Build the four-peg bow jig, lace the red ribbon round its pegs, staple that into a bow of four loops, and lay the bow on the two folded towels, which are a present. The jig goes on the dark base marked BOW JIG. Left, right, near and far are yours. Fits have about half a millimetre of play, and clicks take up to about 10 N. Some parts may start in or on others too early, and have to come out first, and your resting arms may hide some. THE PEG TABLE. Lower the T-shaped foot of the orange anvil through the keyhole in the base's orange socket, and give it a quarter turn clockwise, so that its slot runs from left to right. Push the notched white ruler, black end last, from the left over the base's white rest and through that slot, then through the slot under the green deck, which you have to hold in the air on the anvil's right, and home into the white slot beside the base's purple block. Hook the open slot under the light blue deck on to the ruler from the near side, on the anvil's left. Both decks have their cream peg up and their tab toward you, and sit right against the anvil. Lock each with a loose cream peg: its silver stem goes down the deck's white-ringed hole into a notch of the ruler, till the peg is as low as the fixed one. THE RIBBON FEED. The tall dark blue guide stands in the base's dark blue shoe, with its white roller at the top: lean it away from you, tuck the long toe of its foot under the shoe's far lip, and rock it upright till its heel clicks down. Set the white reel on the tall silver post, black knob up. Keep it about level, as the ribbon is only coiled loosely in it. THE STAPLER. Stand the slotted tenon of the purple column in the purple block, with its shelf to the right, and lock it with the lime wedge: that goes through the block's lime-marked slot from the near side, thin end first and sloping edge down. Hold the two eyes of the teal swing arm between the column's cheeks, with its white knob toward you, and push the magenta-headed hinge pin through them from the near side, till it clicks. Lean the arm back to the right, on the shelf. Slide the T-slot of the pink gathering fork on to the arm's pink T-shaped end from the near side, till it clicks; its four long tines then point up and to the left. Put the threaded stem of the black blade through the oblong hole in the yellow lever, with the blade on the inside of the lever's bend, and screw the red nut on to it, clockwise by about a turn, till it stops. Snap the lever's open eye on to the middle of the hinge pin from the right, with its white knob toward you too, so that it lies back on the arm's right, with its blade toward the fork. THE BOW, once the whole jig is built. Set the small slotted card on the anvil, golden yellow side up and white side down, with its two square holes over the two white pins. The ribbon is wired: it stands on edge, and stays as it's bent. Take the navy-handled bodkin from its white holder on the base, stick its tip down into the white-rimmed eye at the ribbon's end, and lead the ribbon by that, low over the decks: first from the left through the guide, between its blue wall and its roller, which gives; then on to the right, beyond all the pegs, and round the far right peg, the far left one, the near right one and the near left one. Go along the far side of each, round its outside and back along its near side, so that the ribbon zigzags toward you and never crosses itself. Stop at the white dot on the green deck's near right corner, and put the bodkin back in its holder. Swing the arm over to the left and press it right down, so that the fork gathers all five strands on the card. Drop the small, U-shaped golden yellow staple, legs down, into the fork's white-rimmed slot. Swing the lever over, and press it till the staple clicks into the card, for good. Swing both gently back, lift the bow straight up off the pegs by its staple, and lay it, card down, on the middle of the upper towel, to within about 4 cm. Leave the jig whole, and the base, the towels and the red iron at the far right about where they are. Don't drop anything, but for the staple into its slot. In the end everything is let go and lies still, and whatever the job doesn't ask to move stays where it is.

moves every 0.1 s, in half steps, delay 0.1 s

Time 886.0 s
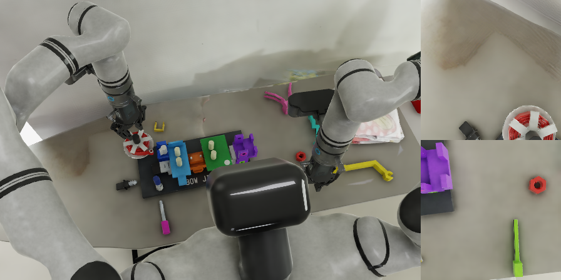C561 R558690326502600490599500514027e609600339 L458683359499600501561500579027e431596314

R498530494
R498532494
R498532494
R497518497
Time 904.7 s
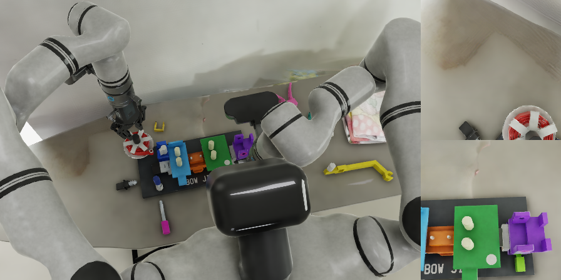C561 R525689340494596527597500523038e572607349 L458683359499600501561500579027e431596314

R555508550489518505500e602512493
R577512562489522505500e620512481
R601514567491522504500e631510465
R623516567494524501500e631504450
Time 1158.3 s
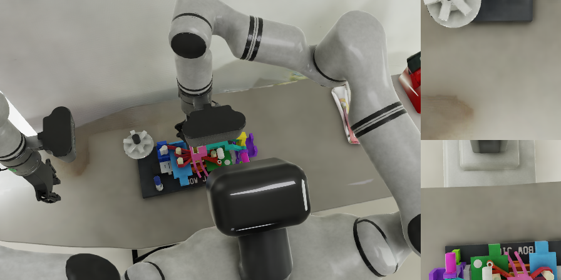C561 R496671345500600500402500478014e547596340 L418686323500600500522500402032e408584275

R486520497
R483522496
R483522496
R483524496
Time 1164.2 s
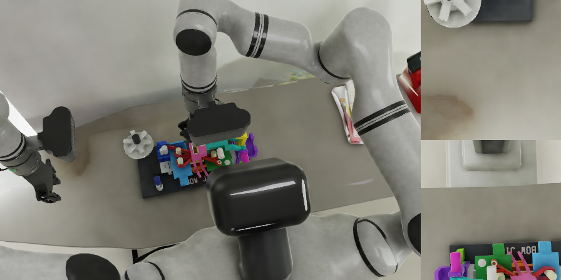C561 R498669346500600500403500477014e549594341 L418686323500600500522500402032e408584275

R525480507
R526482509
R526482509
R527484508
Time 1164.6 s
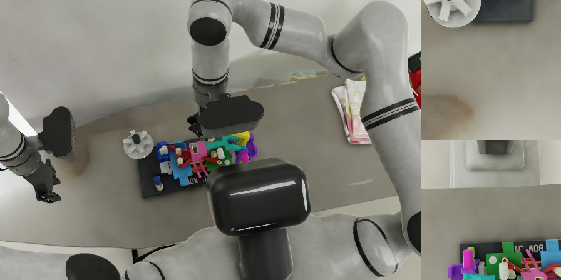C561 R502666347500600500403500477014e553593342 L418686323500600500522500402032e408584275

R527484508
R527484508
R527486508
R530488509
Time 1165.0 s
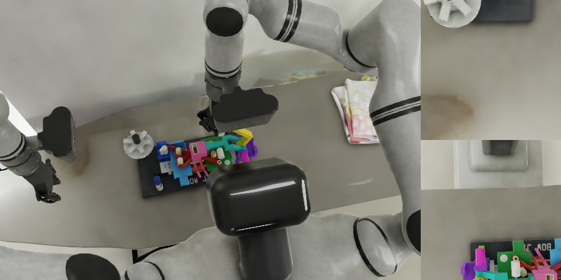C561 R508662348500600500403500477014e559591344 L418686323500600500522500402032e408584275

R530490509
R530490509
R530490509
R530492509
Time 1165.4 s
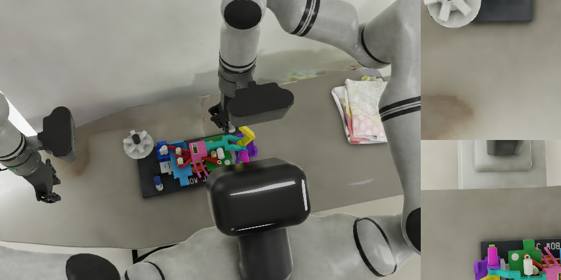C561 R514661349500600500403500477014e564590345 L418686323500600500522500402032e408584275

R530494509
R532494508
R532494508
R530496509
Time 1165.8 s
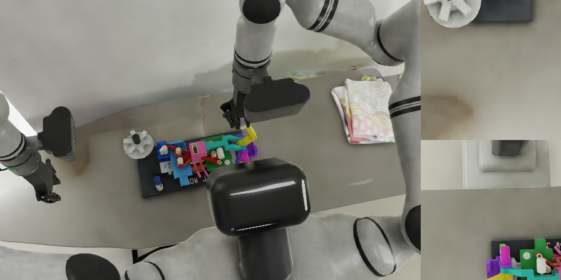C561 R519660350500600500403500477014e569590345 L418686323500600500522500402032e408584275

R530498509
R532500508
R532500508
R532502508
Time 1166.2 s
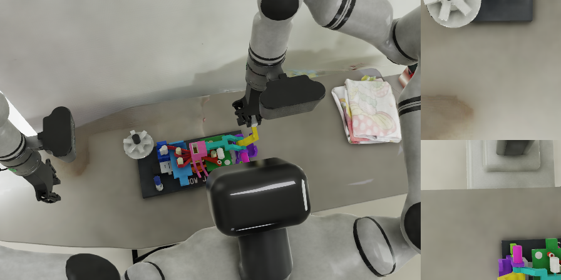C561 R524660352500600500403500477014e574590346 L418686323500600500522500402032e408584275

R532502508
R530504509
R530504509
R528506510
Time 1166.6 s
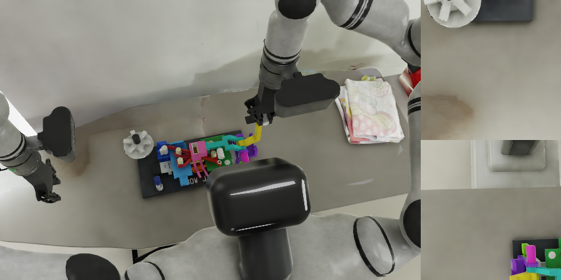C561 R531660353501600500403501477014e581591346 L418686323500600500522500402032e408584275

R527506508
R527508508
R527510508
R527510508e530498494
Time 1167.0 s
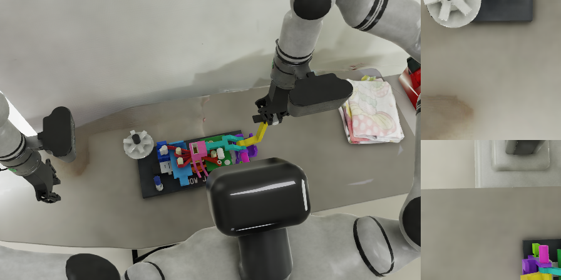C561 R536662354500600500403500477014e585592346 L418686323500600500522500402032e408584275

R527512508e530498494
R527512508
R529514507
R527514508
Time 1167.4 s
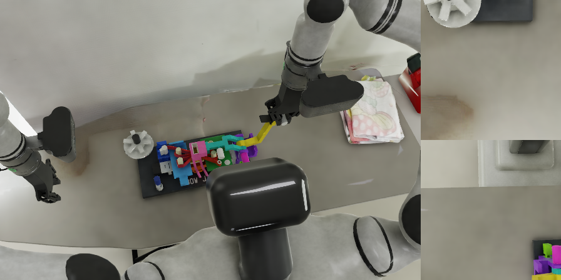C561 R542665356500600500403500477014e592592344 L418686323500600500522500402032e408584275

R525516507
R525518507
R525518507
R523516508
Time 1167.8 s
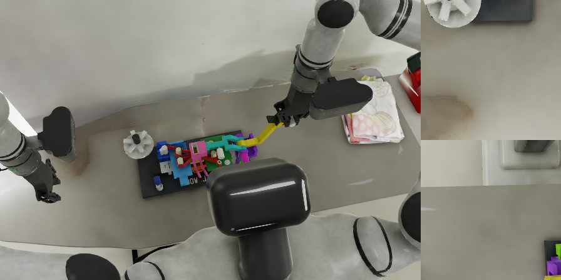C561 R546668357501600500403501477014e596594344 L418686323500600500522500402032e408584275

R522518506
R519520505
R518518505
R518518505
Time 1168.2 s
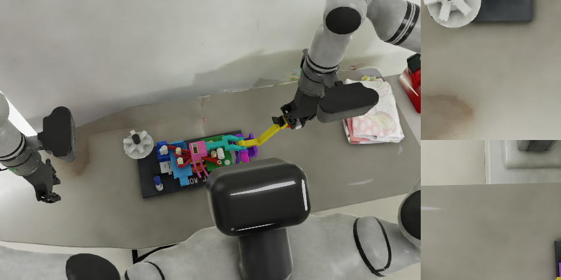C561 R551672358500600500403500477014e600596343 L418686323500600500522500402032e408584275

R515516504
R514514503
R511510504
R511512504
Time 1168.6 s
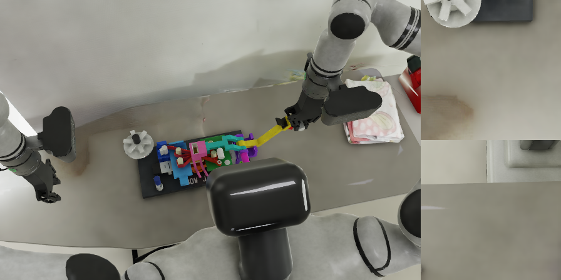C561 R553675358500600500403500477014e602597342 L418686323500600500522500402032e408584275

R510512502
R510512502
R508510503
R507508501
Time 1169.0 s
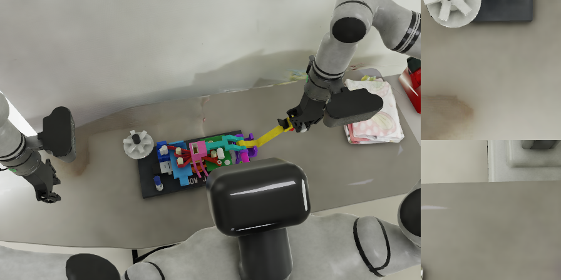C561 R555677359500600500403500478014e604599341 L418686323500600500522500402032e408584275

R505508502
R505508502
R505510502
R507510501
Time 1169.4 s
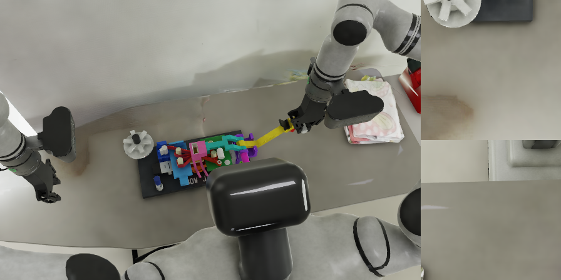C561 R556679359500600500403500478014e605599341 L418686323500600500522500402032e408584275

R507508501
R505508502
R505508502
R507510501
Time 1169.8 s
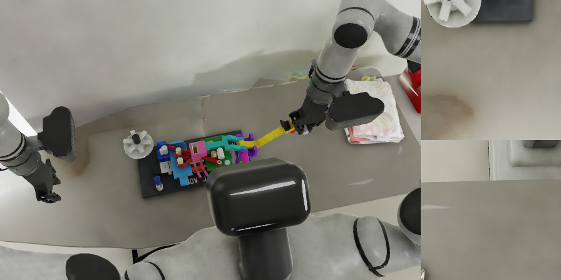C561 R556680359500600500403500478014e606600341 L418686323500600500522500402032e408584275

R507510501
R505506502
R503502503
hold
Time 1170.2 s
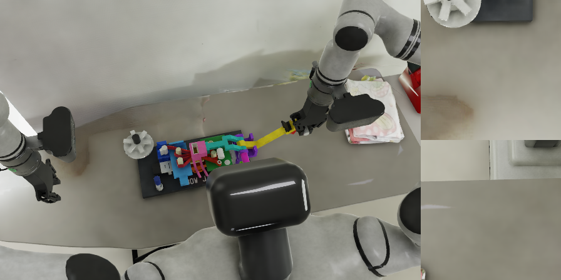C561 R557682359500600500403500478014e606601341 L418686323500600500522500402032e408584275

hold
hold
R503500501498500501514
R502500499498500501512
R500500500500502500510
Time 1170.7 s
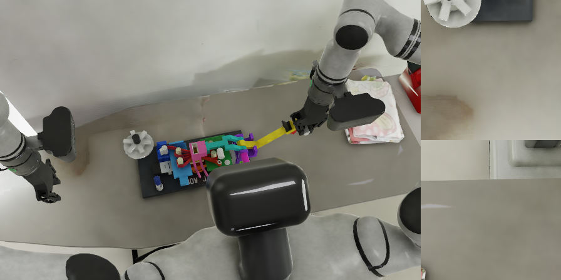C561 R557682360500600500403500477019e607601340 L418686323500600500522500402032e408584275

hold
hold
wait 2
R500488500
R500476500
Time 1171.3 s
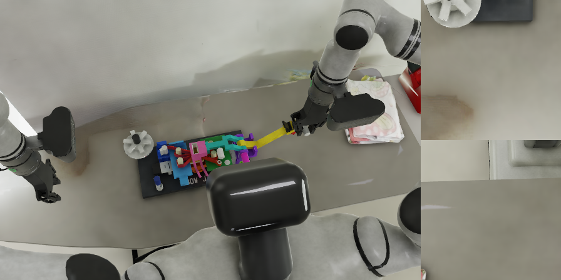C561 R558682359500600500402500478025e607601340 L418686323500600500522500402032e408584275

R501470502
R501478502
R501478502
R500472500
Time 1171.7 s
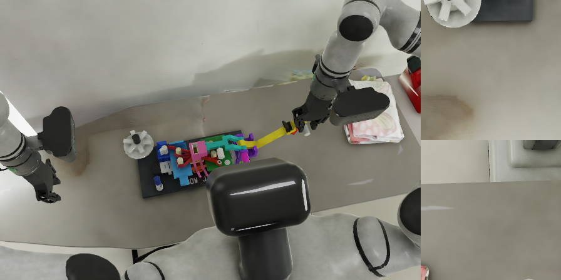C561 R557677359500600499402500478025e606598340 L418686323500600500522500402032e408584275

R501468502
R501478502
R501490502
hold
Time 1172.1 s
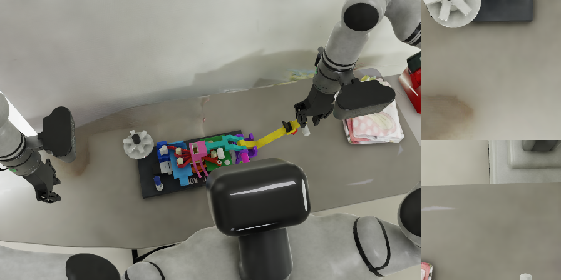C561 R558672359500600500402500478025e606596340 L418686323500600500522500402032e408584275

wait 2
R487500501e489498505
R449506498503500501500e466498517
R403514492504500505500e436494528
R366520482507498506500e409490531
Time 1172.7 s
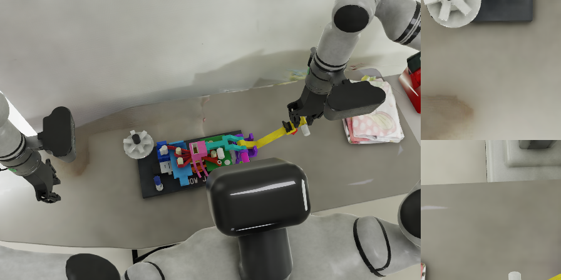C561 R551673359500600501402500479025e600595342 L418686323500600500522500402032e408584275

R350524471509496505500e385484526
R348528457511494504500e374478516
R367528449512496502500e374476500
R390528447513494499500e384476489
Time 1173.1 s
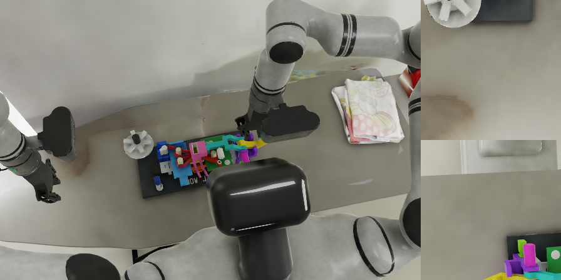C561 R526677354497600506402498480025e581592346 L418686323500600500522500402032e408584275

R420526456511494500500e408482483
R452518471507496501500e444488487
R482508488e475496493
R497502499
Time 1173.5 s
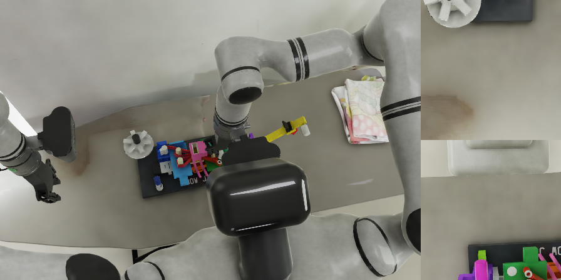C561 R509682346496599513402499478025e563588344 L418686323500600500522500402032e408584275

hold
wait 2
R501508502
R501514502
R500518500
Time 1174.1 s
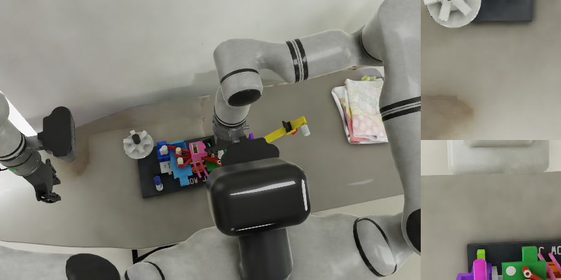C561 R509683346496599514403500478025e563589344 L418686323500600500522500402032e408584275

R500516500
R500514500
R500514500
R500512500
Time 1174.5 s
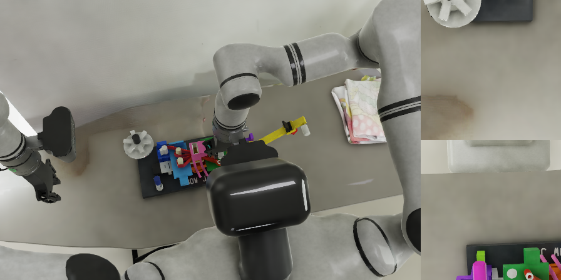C561 R509686346496599514403500477025e562590344 L418686323500600500522500402032e408584275

R500510500
R500510500
R500512500
R500512500
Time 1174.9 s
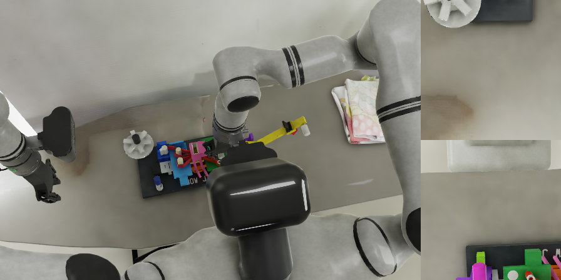C561 R509687346496599514403500477025e562591345 L418686323500600500522500402032e408584275

R500512500
R500510500
R500510500
R498512501
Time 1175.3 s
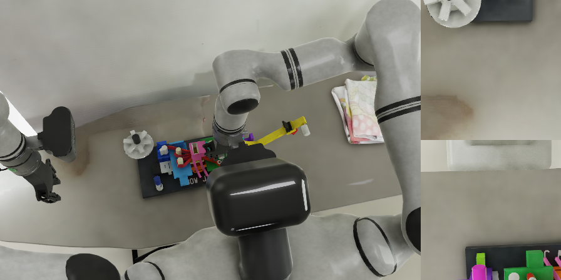C561 R509689347496599513403500477025e562592345 L418686323500600500522500402032e408584275

R498512501
R500508500
R500504500
hold
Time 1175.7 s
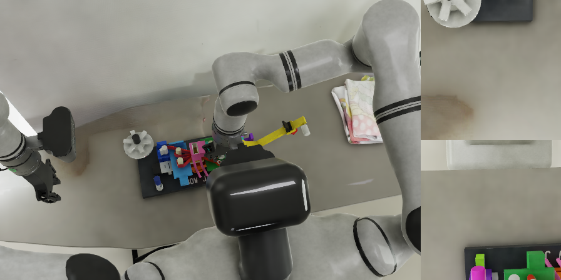C561 R509691347496599513403500477025e562593345 L418686323500600500522500402032e408584275

hold
hold
R500502500499500498476
R500502500499500498476
R501500497500500500487
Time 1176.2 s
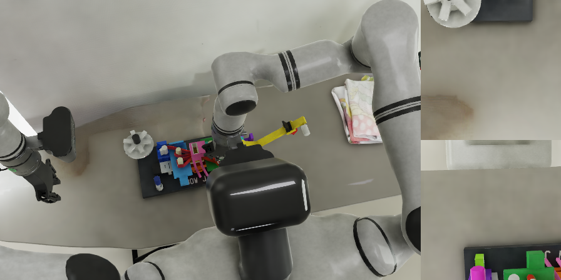C561 R508691347497599513403500478014e561593345 L418686323500600500522500402032e408584275

R501500497500500500488
R499500498500500500488
R500500500500500500488
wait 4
R504494498499500503490
R506488499500500504490
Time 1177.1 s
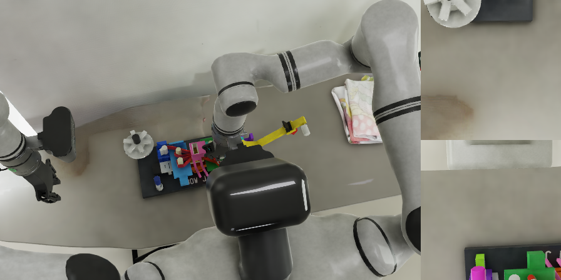C561 R509691347497599513403500478014e561593345 L418686323500600500522500402032e408584275

R510486502498502505490
R510486502497502508490
R510486502497502508490
R512486502499500507490
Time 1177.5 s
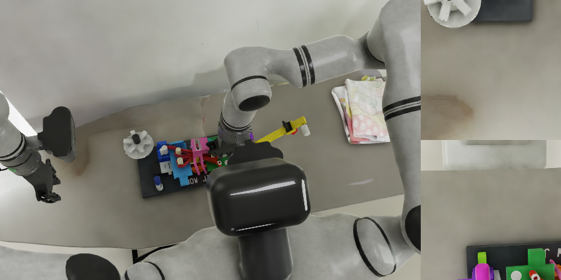C561 R510688347492599513403495477014e567592346 L418686323500600500522500402032e408584275

R512486502499500507490
R512488503497502508490
R512490503497502508490
R514490503499502507490
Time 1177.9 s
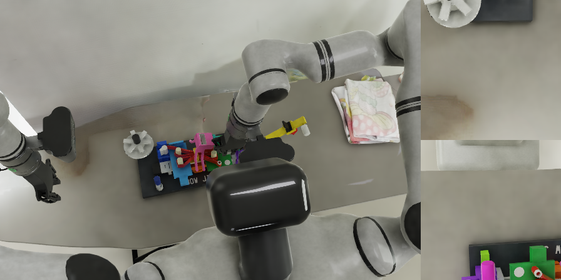C561 R513686348487599511403490477014e574590346 L418686323500600500522500402032e408584275

R519488503497500508490
R522486506496500511490
R525490507497502512490
R527494508497502512490
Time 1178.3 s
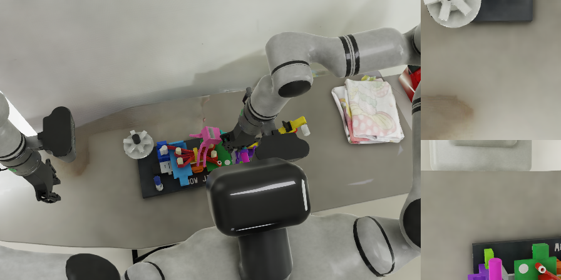C561 R516683348481598510404483477014e584590345 L418686323500600500522500402032e408584275

R531494506496502511490
R534496507496504511490
R534496507496504511490
R525498507499502507490
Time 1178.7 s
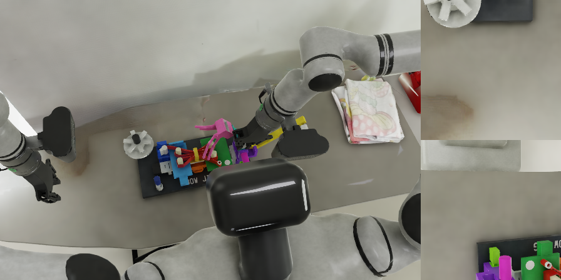C561 R521682350472596508406475477014e596591343 L418686323500600500522500402032e408584275

R524504505499502507490
R524506505498502510490
R529510507496502511490
R529510507496502511490
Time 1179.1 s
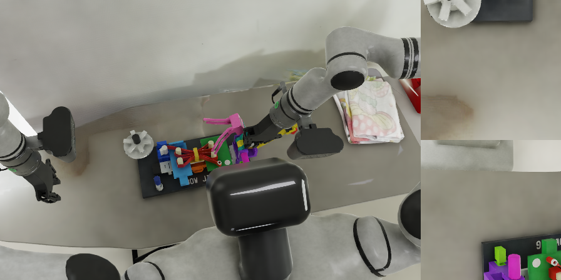C561 R525682351465594507408468478014e605592339 L418686323500600500522500402032e408584275

R529512507497504508490
R528512505498504505490
R521510504498502505490
R514510503
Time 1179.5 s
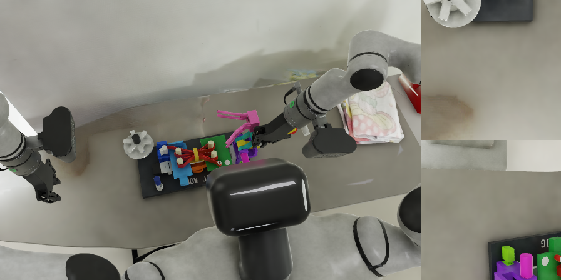C561 R530684352460592505410462479014e613594335 L418686323500600500522500402032e408584275

R512510502498502505490
R510510502499500507490
R507510501496500506490
R504508500498502505490
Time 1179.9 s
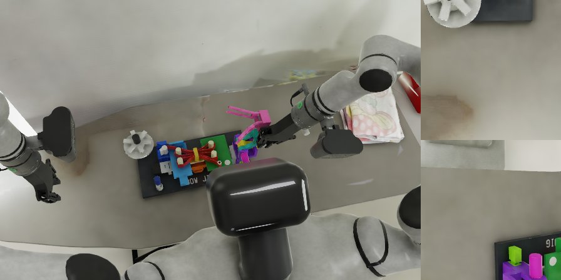C561 R532685352457590505411459479014e617596332 L418686323500600500522500402032e408584275

R502506499498502505490
R502504499498500505490
R502504499498500505490
R502506499498500505490
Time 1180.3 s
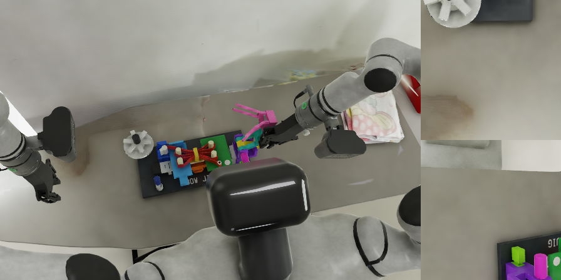C561 R534687353455589504412457480014e619597331 L418686323500600500522500402032e408584275

R504506498498500505490
R504508498498500505490
R504508500498502505490
R504506500
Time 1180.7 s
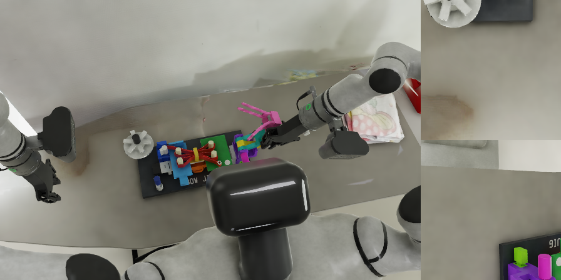C561 R535688353452588503414454480014e621599329 L418686323500600500522500402032e408584275

R504506500500500504490
R504506500500500504490
R504504500
hold
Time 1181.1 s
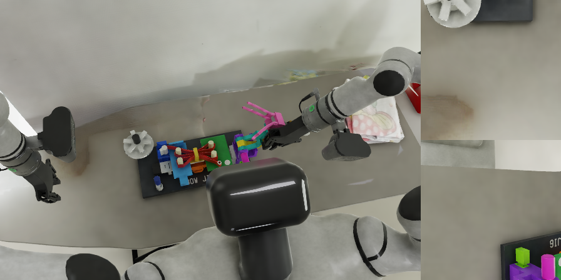C561 R536689353450586503415451481014e623601327 L418686323500600500522500402032e408584275

hold
hold
R500500500500500500514
R500500500500500500512
R500500500500500500510
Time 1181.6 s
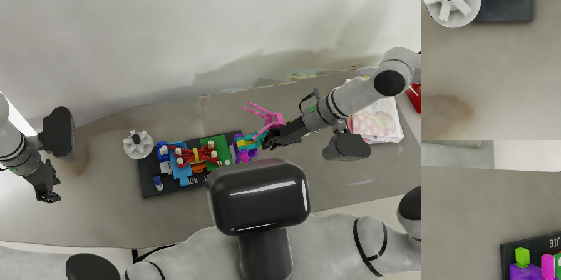C561 R536689353450586503415451481019e623601327 L418686323500600500522500402032e408584275

hold
hold
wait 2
R506490499
R513480499
